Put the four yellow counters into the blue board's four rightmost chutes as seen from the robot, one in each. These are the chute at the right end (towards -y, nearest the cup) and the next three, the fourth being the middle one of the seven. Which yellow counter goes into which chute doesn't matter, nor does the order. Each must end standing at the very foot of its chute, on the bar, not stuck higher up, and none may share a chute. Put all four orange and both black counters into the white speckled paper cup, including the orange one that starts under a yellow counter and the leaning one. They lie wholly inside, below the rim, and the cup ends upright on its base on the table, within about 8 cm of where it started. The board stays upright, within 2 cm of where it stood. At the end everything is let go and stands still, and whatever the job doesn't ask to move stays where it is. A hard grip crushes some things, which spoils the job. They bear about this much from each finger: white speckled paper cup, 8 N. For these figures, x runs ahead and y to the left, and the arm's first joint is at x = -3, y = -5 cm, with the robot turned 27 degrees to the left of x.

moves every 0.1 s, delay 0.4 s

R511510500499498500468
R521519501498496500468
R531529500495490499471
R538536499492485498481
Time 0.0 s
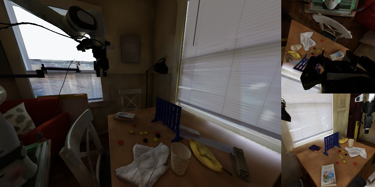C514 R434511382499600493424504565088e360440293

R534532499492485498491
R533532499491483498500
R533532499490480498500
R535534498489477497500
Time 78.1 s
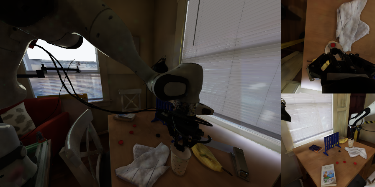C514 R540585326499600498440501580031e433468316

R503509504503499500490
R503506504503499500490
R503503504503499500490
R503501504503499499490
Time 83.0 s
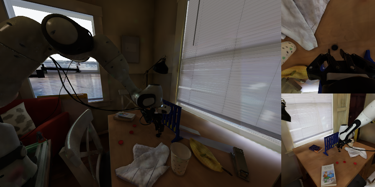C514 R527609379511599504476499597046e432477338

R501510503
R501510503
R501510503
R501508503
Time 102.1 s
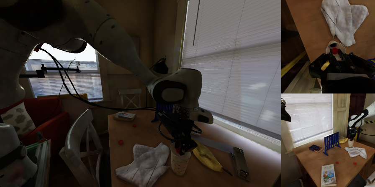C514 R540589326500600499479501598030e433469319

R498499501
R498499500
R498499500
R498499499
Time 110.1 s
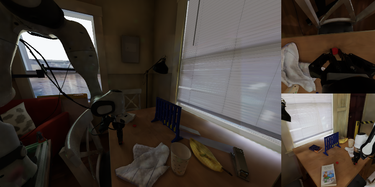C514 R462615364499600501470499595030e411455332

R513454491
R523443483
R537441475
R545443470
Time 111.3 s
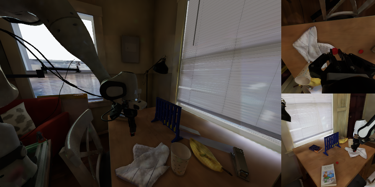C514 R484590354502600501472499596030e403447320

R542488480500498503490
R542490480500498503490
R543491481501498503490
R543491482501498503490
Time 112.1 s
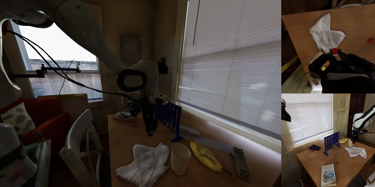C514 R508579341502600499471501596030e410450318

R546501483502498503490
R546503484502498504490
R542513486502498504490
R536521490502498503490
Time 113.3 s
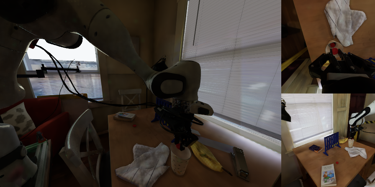C514 R540583326501600498471502596030e431466318

R502511505503498501490
R503511505503498501490
R504509505504498500490
R504506505504498500490
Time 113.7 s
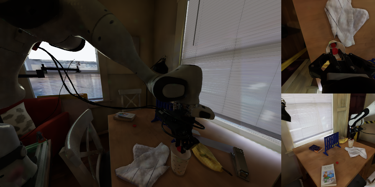C514 R540586325500600497471502596030e433468318

R504504505504498500490
R504502505503498500490
R504502505503498500490
R504502505503498500490
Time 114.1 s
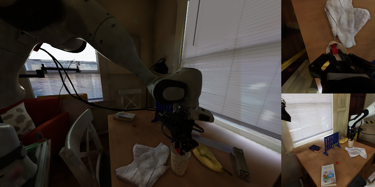C514 R540589325499600497471502596030e433469318

R503502504503499500490
R502502502
R501501501
hold
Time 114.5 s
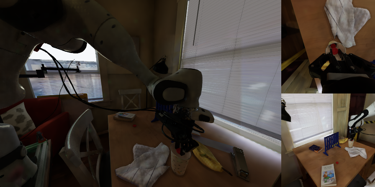C514 R540589326499600499470501595030e434470318

hold
hold
hold
hold
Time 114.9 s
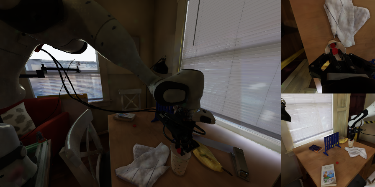C514 R541590326499600500470499595030e434470318

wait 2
R499500500500500500516
R499500500500500500516
R499499500500500500516
R499499500500500500509
R499490500
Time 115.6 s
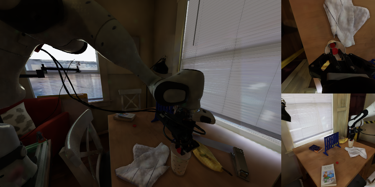C514 R541589327499600501470499595030e434470318

R499480500
R494466507
R488454513
R477460524
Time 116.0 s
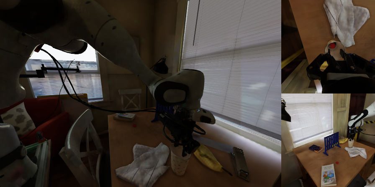C514 R541589327499600501470499595046e434470318

R468471532
R461485537498501502500
R464494527497501503500
R464500524497501502500
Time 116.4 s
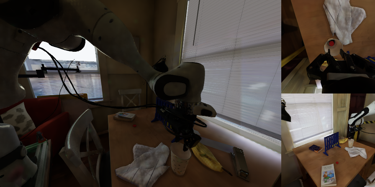C514 R542580330501600502469498595046e431467319

R465503523497501501500
R464505527497501500500
R470503521497501500500
R469504523497501499500
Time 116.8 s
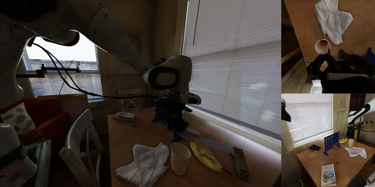C514 R535577341500600503469497595046e427463321

R469505524497501499500
R467507527497502499500
R472505520497501499500
R471505521497501499500
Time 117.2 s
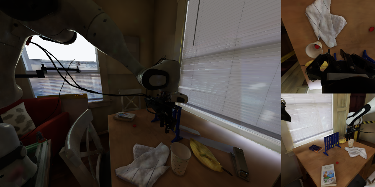C514 R528579350498600503468497595046e424461323

R471506522497501499500
R468508527497501499500
R473506520498501499500
R472508522498501499500
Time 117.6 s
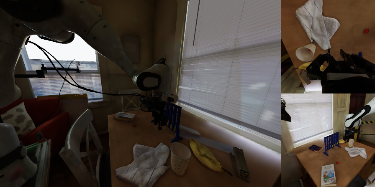C514 R521582359498600503468497595046e421459326

R472509522498501499500
R470510526497502499500
R475508520497501498500
R474509521497501498500
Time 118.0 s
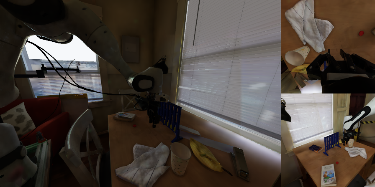C514 R514585369498600503468497595046e419459329

R474511522498501498500
R472514526
R477512519497501499500
R477514521497501499500
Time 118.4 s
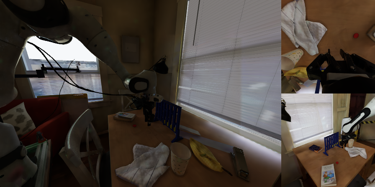C514 R506589379498600502469497595046e418459332

R477517523497501499500
R475520527498501498500
R480517521498501498500
R479518522497501498500
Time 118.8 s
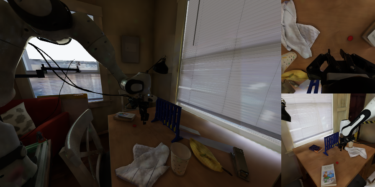C514 R499592387498600502469497595046e416459335

R479519522497501499500
R477521526497501499500
R482518521
R485522520
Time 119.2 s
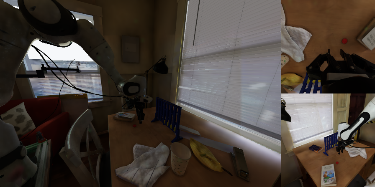C514 R492597396498600503469497595046e415461339

R488523518
R490524518
R492523516
R494520514
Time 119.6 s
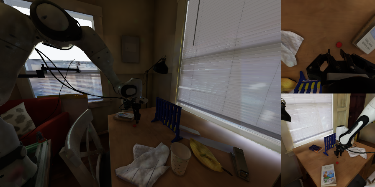C514 R486601403497600502469497595046e415463343

R498514509
R501512505
R503512502
R503512500
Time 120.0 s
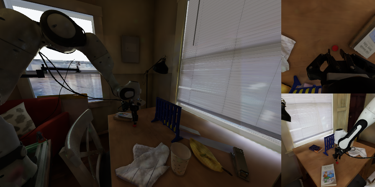C514 R481608408497600502469497595046e416467347

R503513500
R502512500
R502512500
R502512500
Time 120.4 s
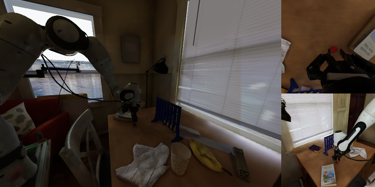C514 R481611410497600502469498595046e416469349

R502509500
R502507500
R502504501
R502502501
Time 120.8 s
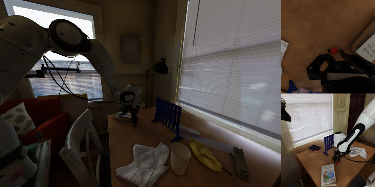C514 R481614410497600502469498595046e417470350

R502502500
R502502500
R501502500
R501502500
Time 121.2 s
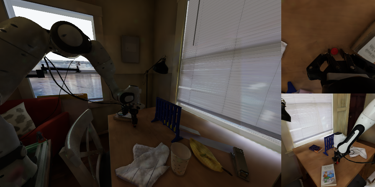C514 R481615410498600501469498595046e418471350

hold
hold
R501500498
R501500498
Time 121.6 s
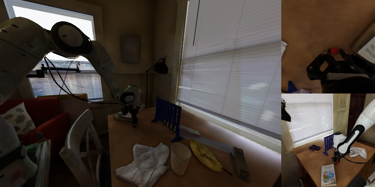C514 R481615410498600501470499595046e418471351

R501499498
hold
hold
hold
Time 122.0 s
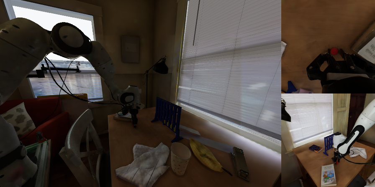C514 R481616410499600500470499595046e418472351

hold
R499499500500500500460
R499499500500500500460
R499499500500500500460
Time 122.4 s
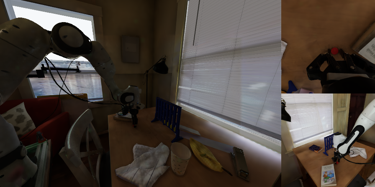C514 R481616410499600500470500595046e418472351

R500499500500500500467
R500497499500500500470
R500494499500500500470
R502483497500500500470
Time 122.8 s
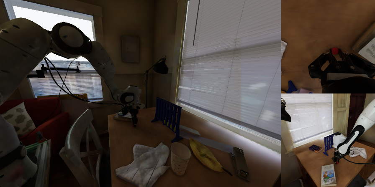C514 R481616410499600500470500595030e418472351

R504472494
R513462479
R520455463
R522459454
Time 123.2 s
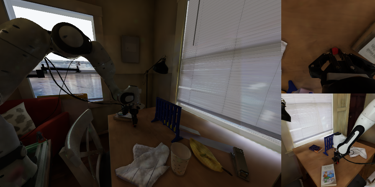C514 R482615410499600500470500595030e417471351

R521464450
R516471453500498502490
R513475456500497503490
R512477458500497503490
